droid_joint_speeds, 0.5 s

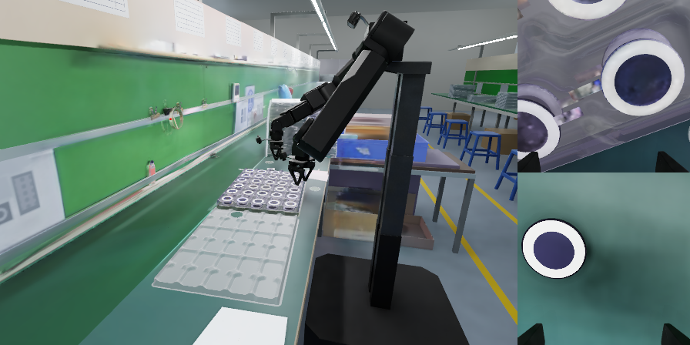R joints -43 40 76 -75 -69 -19 63, 429 -270 60, 0 2 -100, 27 -96 -2, 61. L joints 32 -25 -89 104 48 60 -73, 250 76 62, 0 0 -100, -38 -93 0, 59. Camera 113 1248 472, 25 -92 -31, -97 -26 0

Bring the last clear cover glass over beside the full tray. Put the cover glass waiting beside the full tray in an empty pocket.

[-0.11, -0.04, -0.02, 0.46, -0.06, 0.40, -0.03, 0.39, -0.01, 0.24, -0.21, -0.01, -0.01, 0.37, 0.02, 0.39]
